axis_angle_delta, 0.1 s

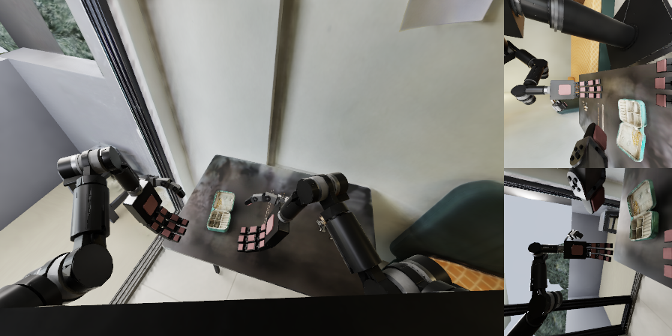R 543 12 218, 84 36 -40, -54 60 -59, 117, tips -38 84 167, 68 210 227, 65 238 202, 63 257 170. L 585 253 210, 65 -60 -46, 68 19 71, 117, tips -34 -91 164, 54 -218 212, 48 -244 186, 47 -262 154. Base. Camera 104 1 924, 68 -3 -73, -3 -100 1

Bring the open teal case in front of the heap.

right position: -0.3 0.7 0.0; rotation: 0.76 0.38 -0.52 1.3; thumb: 0.1 0.0 0.0; index: 0.1 0.0 0.0; middle: 0.0 0.0 0.0; ring: 0.0 0.0 0.0
left position: 0.0 -0.3 -0.2; rotation: -0.81 0.41 0.41 0.9; gripper: 11.7; thumb: 0.0 0.0 0.0; index: 0.0 0.0 0.0; middle: 0.0 0.0 0.0; ring: 0.0 0.0 0.0
base: 0.0 0.0 0.0
